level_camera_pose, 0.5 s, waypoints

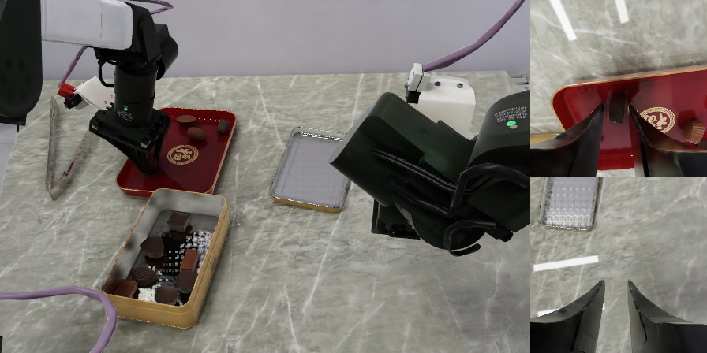R 151 378 352, 13 58 81, 99 -1 -15, 27. L -215 490 574, -32 94 8, 27 1 96, 32. Camera 516, -1 68 73, 100 2 0
R538594338513558581599499485027 L446622393468594508527501596032

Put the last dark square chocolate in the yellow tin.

R538594338513558580599500484026 L446623394468594509528500596019
